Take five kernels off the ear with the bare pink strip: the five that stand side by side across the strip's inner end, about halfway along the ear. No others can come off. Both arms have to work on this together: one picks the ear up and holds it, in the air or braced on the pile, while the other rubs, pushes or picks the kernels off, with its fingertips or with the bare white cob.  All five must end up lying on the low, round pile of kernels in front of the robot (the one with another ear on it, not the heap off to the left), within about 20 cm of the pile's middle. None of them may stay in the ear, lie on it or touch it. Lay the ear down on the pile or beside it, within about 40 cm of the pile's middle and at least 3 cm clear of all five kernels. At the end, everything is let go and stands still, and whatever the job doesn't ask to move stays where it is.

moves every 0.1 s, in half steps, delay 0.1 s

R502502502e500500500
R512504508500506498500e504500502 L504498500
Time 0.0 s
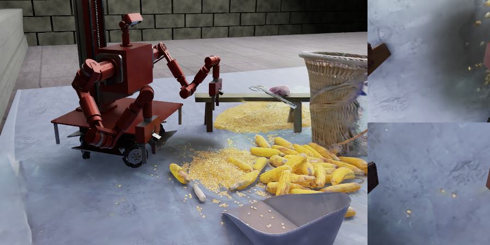C520 R461668602500600499468499405094e419640586 L550667788501600499466499406094e509640806

R524510516500512496500e506500504 L504498500
R534514524502516494500e508502506
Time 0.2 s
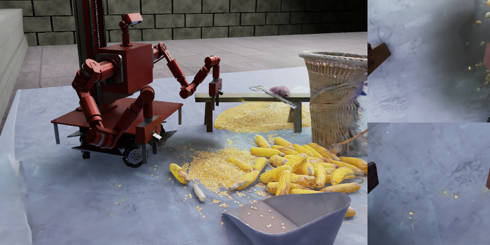C520 R463669604501600499463500407094e419640586 L550667788501600499466499406094e509640806

R542518530502522492500e510502508
R548522538502526492500e514502510
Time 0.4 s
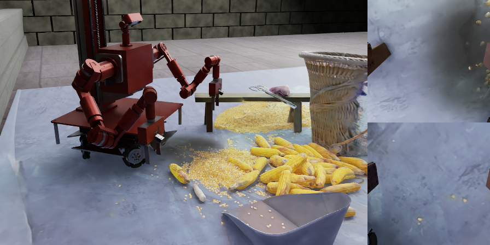C520 R467671607504600500455502411094e421640587 L550667788501600499466499406094e509640806

R550526544504528492500e516500510
R552530550506530492500e516500510
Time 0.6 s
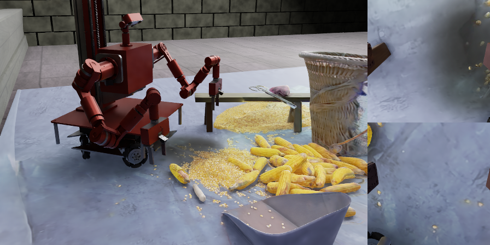C520 R473674611507600500446504416094e422640588 L550667788501600499466499406094e509640806

R554532554506532492500e516500512
R554532556508532492500e518500512
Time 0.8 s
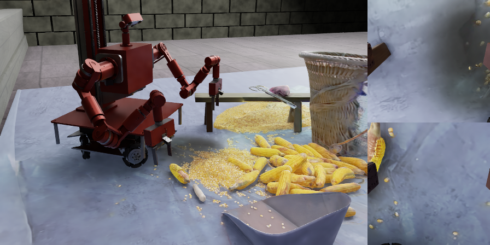C520 R478678617510600502436508424094e424640590 L550667788501600499466499406094e509640806

R550532558508532492500e516500512
R546532558510534492500e516500512
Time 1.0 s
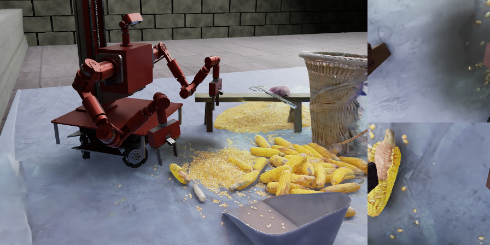C520 R484681623513599503427512433094e426640591 L550667788501600499466499406094e509640806

R542530558510532494500e516500512
R536528552510530494500e516498510
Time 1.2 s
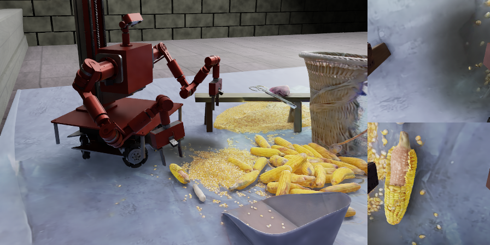C520 R488685629516599505419516443094e427640592 L550667788501600499466499406094e509640806

R532526548508526494500e514498508
R524524542508522496500e512498508
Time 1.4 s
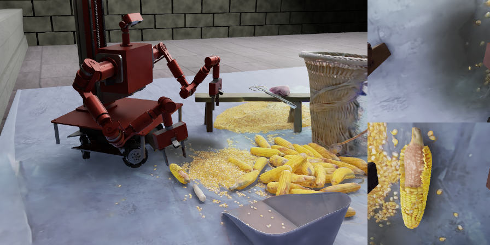C520 R492688634518598507414519453094e429640593 L550667788501600499466499406094e509640806

R520518534506518498500e510498508
R514512524504514498500e508498506
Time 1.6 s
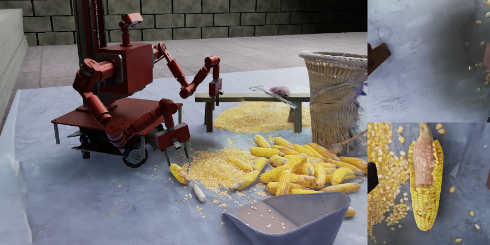C520 R493690638519598508411521459094e430640594 L550667788501600499466499406094e509640806

R510506514504508498500e504500502
R504502506e500500500
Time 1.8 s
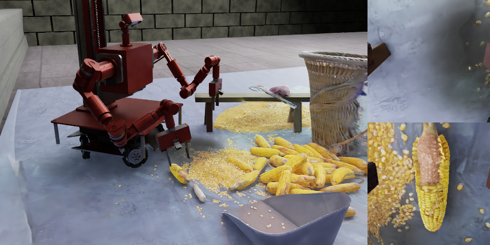C520 R495691640520598508410522463094e430640594 L550667788501600499466499406094e509640806

hold
hold
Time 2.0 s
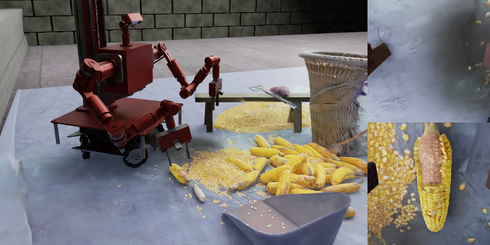C520 R495691640520598509410522463094e430640594 L550667788501600499466499406094e509640806

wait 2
R502514502508496502495 L500500480494510498500
R504530502514494504495 L498500460490520494500
R506552502526492510489 L495500430482534490500
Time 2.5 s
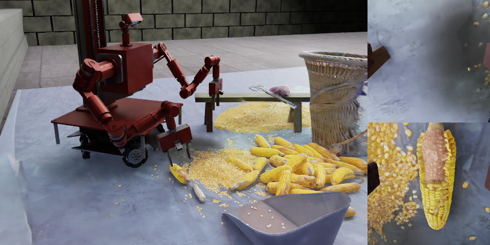C520 R495694641519597514411523461090e429641594 L550667784503600495460497408094e509641805

R506568506536488512490 L491502404476548488500
R508566504530490510491 L489502384470556486500
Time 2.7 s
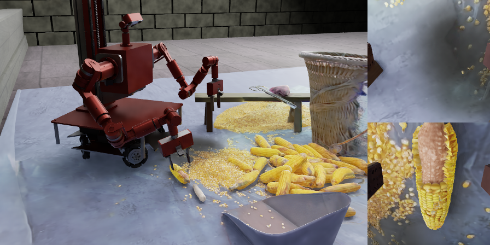C520 R496701641514595528412524460082e426642594 L549667774506599485444491418094e507642804

R508558504520492508494 L489502374468560486500
R510552504512496504500 L487502370466564484500
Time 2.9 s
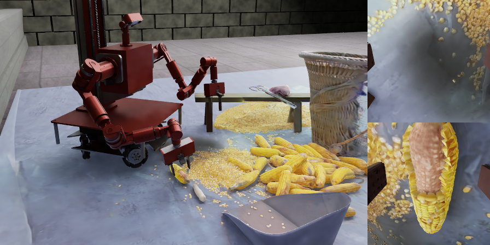C520 R497707641510593535412525459078e426643594 L549667761507596472426486434094e505644803

R512548508 L487500368466564484500
R510540506 L487502370466562486500
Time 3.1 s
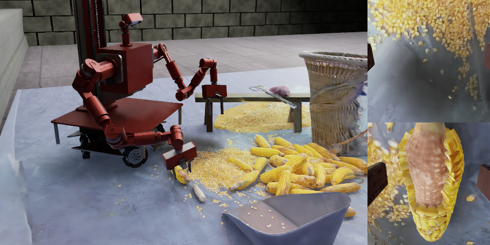C520 R499712642509592538412525460077e426644596 L547667747504591459412484456094e504644802

R508532504 L487500372466562484500
R504516502500500500460 L487500372466562484500
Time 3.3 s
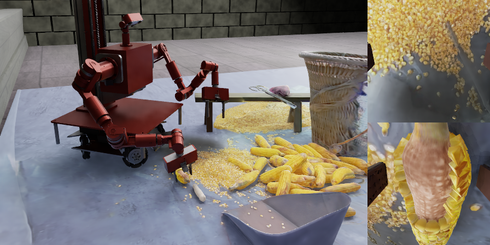C520 R500716642509592538412525460077e427644598 L546668733498585447403485480094e504644801

R500504502500500500460 L487500372466562484500
R500500502500500500460 L489498386470554486500
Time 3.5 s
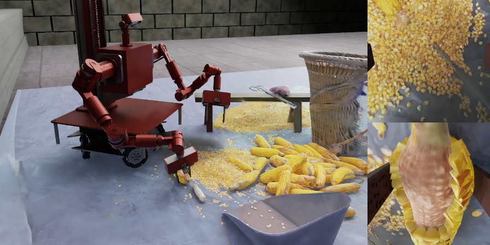C520 R500716642510592538412526460060e427645598 L544669720489578439401490505094e505643799

R500500500500500500460 L489498400476548488500
R500500500500500500460 L493496428482534492500
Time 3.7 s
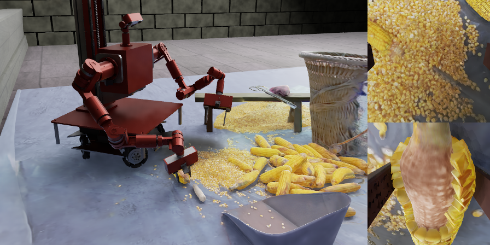C520 R500716642510592538412526460060e427645598 L543669711482574435402494520094e507641796

R500500500500500500460 L496496452488522496500
L498498478494510498500
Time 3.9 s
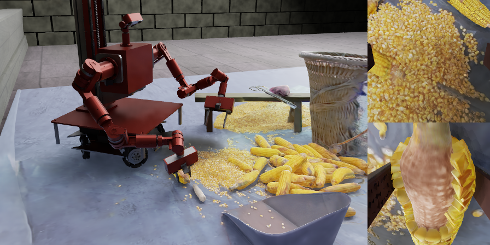C520 R500716642510592538412526460060e427645598 L542669704475570433406498533094e509637792

L500498494e508496506
Le506498510
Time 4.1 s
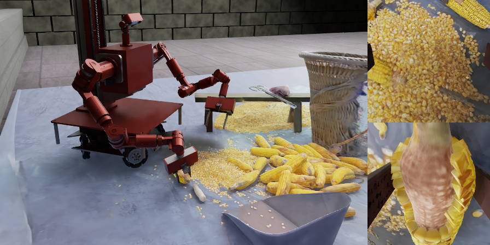C520 R500716642510592538412526460060e427645598 L542668702475569433406499534094e510636792

hold
hold
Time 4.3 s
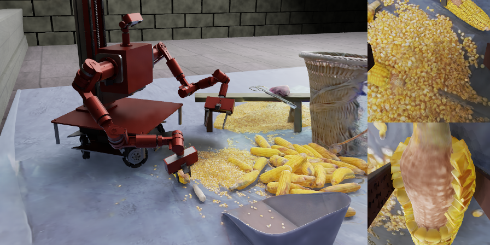C520 R500716642510592538412526460060e427645598 L541669702474569433406498534094e511636793

hold
R500482500500502500490
R500464500500504500490
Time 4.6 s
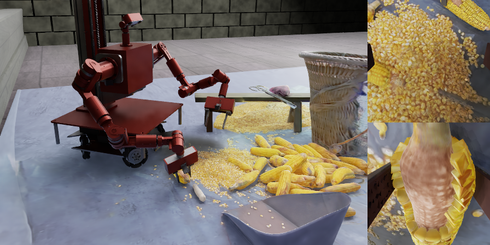C520 R499716642509592537412525460060e427645598 L541669702474569433406498534094e511636793

R504438502500510500490
R506418502502514500490
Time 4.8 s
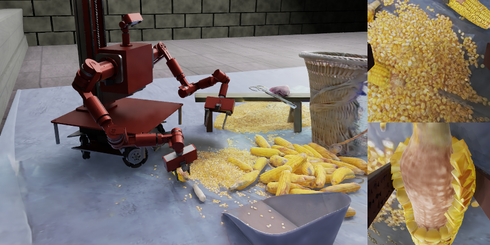C520 R499710643510592537410524463060e427644597 L541669702474569433406498534094e511636793

R528430520502524500490
R548450538502532502490 Le508496512
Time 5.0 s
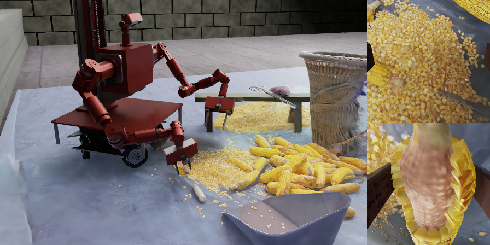C520 R501703643512592536407524472060e429642597 L541669702474569433406498534094e511636793

R570478559502540502490 Le508496514
R587498571502546502490
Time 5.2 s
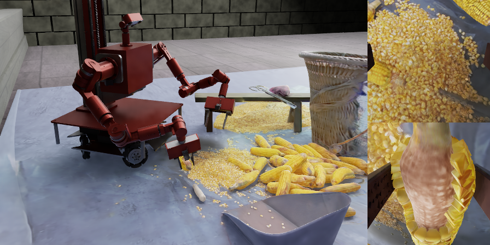C520 R508700649517592535404523486060e433642601 L542669702475570433406499534094e511636794

R591506577502548502490
R591504577502546502490
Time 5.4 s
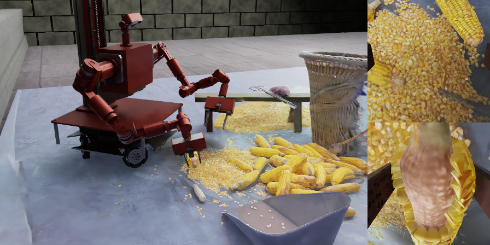C520 R518701657522592532403522504060e439641609 L542669702475570433406499534094e511636794

R581502571502540502490 L498512484498500502486
R570502563502536502490 L496522468498500502486
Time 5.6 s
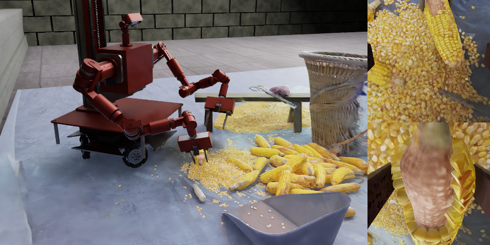C520 R526702664526592528404521520060e444639617 L542669701475569432406499534086e511635793

R550502544502526500490e528488566 L492538446496500506467
R534498532500516500490e516492550 L489550430494500508471
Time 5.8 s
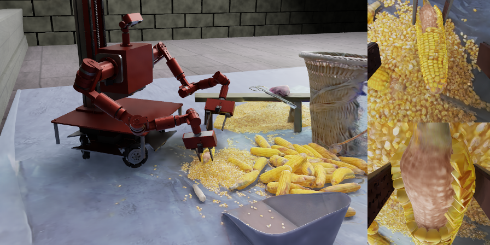C520 R532702670529592526407521530060e448638624 L541673696473568431406497534068e511635790

R516498516500508500490 L488552440496500506478
R506498506 L490548456498500502489e504488482
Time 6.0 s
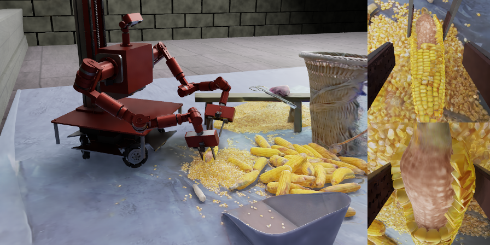C520 R534702671529592524408520533060e449637627 L539679689471566430406495534051e510633786

L494542472500500500495e506490494
L496536482
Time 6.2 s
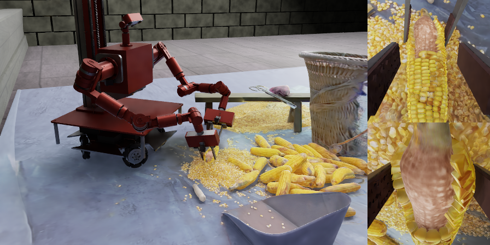C520 R534702671529592525408521533060e449637627 L538683686471565430406495535048e510632785

L498518490
L500504496
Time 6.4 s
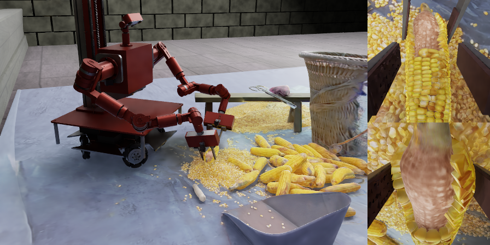C520 R534702671529592525408521533060e449637627 L538687685471566431406495534047e510632784

hold
hold
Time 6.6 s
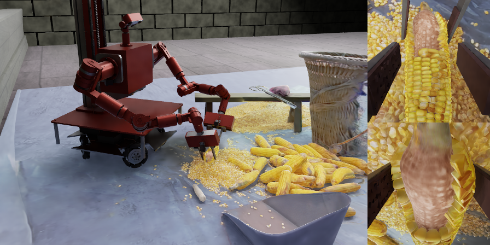C520 R534702671530592525408521533060e449637627 L538686685471566431406495534047e510632784

hold
hold
L500512502498498498484
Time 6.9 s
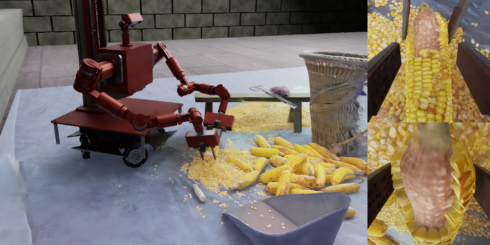C520 R534702671530592525408521533060e449637627 L539686685472566431406495534047e510632784

L500524502498496496484
L498528502498498498493
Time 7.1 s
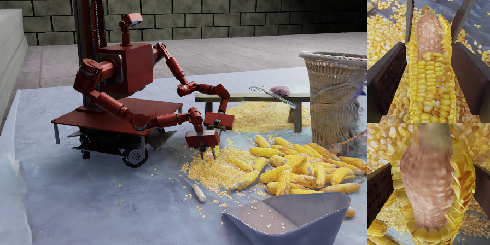C520 R534702671530592525408521533059e449637627 L539687684473565429406498533033e510633784

L498526502
L498520498
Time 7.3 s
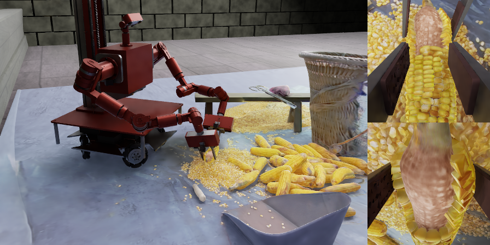C520 R534702671530592525408521533059e449637627 L539690685474566429406498533032e509634784

L498516496e510492506
L498510494e512490506
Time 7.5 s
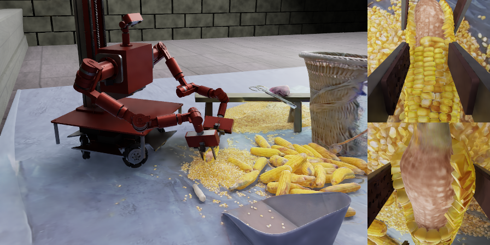C520 R534702671530592525408521533059e449637627 L538692684473565429406498533032e509633785

L498508494
L498506490
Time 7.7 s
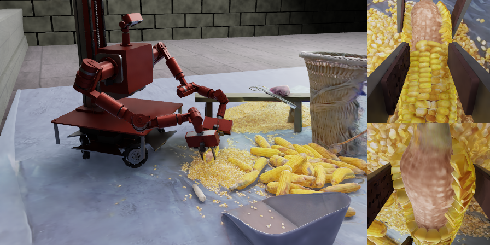C520 R534702671529592524408521533060e449637627 L538693684473565429406497533032e510633785

L496506488
L496508488
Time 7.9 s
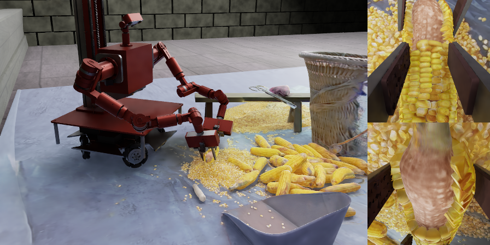C520 R534702670529592524408521533060e449637627 L538693683473565429406497533031e510632784

L496510488
L496506488e510486496
